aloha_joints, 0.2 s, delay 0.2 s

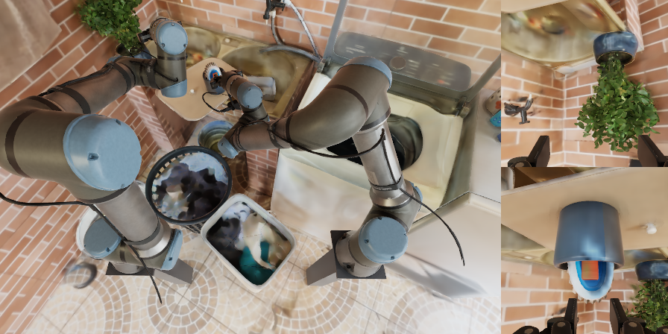R joints -36 -128 -98 18 67 -170, 662 112 955, 78 44 -45, -49 87 -1, 32. L joints -98 -99 -105 -7 122 162, 662 307 1150, 77 43 -47, -49 87 1, 79. Camera -181 -37 1699, 49 2 -87, 2 -100 -2
[-1.712, -1.727, -1.838, -0.127, 2.128, 2.824, 0.90, -0.637, -2.229, -1.717, 0.322, 1.173, -2.959, 0.36]

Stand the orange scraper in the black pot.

[-1.712, -1.727, -1.838, -0.127, 2.128, 2.824, 0.90, -0.656, -2.089, -1.625, -0.194, 1.247, -2.865, 0.37]
